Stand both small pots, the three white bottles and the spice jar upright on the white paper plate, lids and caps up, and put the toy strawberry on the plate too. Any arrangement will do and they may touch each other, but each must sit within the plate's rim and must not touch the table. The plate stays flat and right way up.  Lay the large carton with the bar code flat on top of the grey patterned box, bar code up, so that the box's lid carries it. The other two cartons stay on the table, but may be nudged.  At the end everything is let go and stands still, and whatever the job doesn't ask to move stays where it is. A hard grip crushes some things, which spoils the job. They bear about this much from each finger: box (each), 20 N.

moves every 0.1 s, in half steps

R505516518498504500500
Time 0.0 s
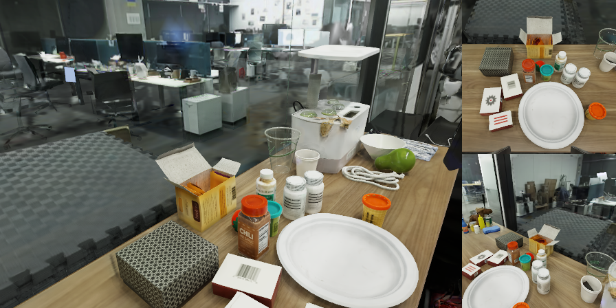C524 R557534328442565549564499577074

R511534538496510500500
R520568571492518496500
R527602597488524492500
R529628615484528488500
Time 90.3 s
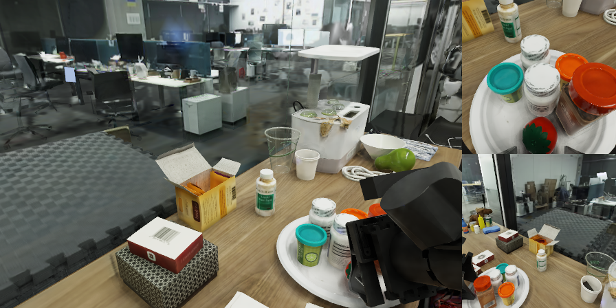C524 R547589336480561577597498526058

R498388502
R498340504
R496318508502498504500
R502324508500496500500
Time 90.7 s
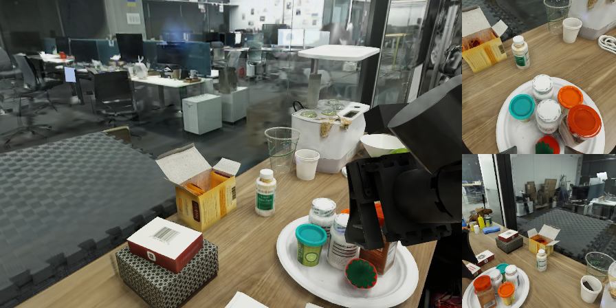C524 R543569337478558578597502526058

R497380536498486492500
R492430564498476486500
R471492601500466484500
R446532622500454484500
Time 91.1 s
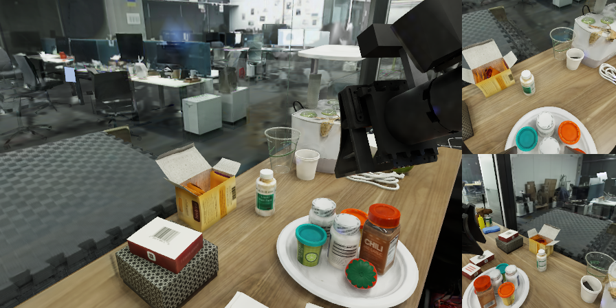C524 R540551351471556578594502533058

R422554632504446492500
R408546635508442500500
R404524627512442508500
R402506621516446512500
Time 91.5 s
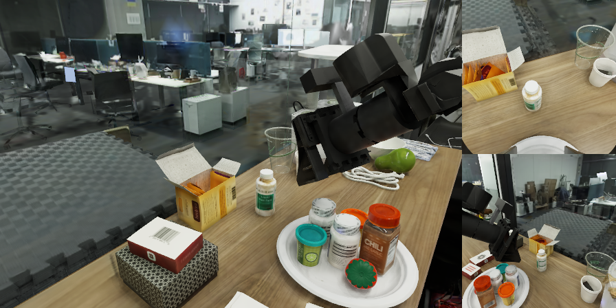C524 R530564372458559568585499553058

R419492592516456514500
R438490566514464512500
R461488533510476508500
R473486517508484504500
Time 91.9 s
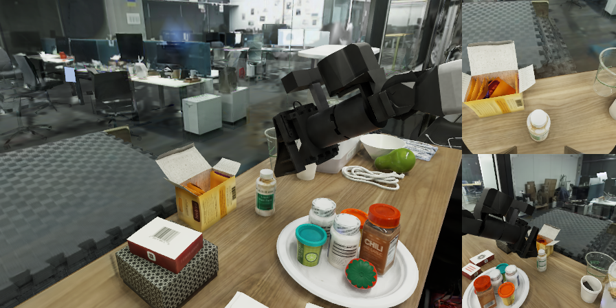C524 R523565382445554563576500565058

R486486510506490504500
R490486508504494502500
R492490508
R494492510
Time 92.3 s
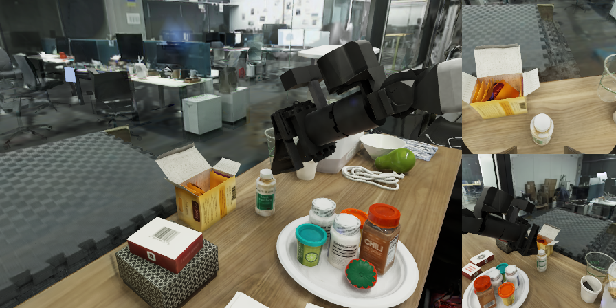C524 R521564382443553562574500568058

R498496508
R500502504
R502506502
R502504502
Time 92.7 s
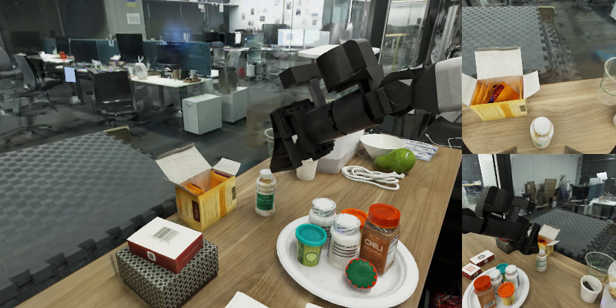C524 R521564383442553562573500568058

hold
hold
hold
R490512512
R479524523
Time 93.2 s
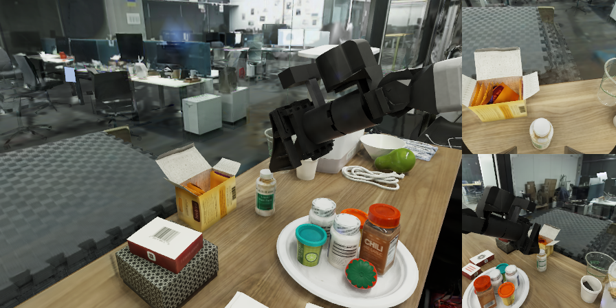C524 R520564384442552563573500568058

R469540535
R465552537
R469546533
R475534527
